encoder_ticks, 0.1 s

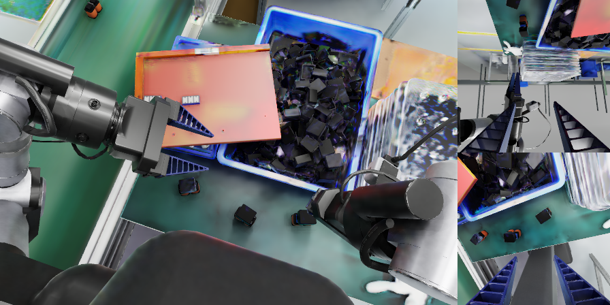R joints -85 -84 54 -140 -102 80 7, 256 -158 260, 16 13 -98, -29 -94 -18, 57. L joints -28 44 17 -134 103 92 -70, 289 78 349, 14 -81 -57, 98 17 0, 57. Camera 143 -10 835, 30 10 -95, 30 -95 0
1086,1092,2661,454,886,2960,2131,57,1731,2550,2242,529,3217,3091,1251,57

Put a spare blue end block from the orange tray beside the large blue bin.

1086,1092,2661,454,886,2960,2131,58,1725,2552,2235,531,3214,3092,1257,57
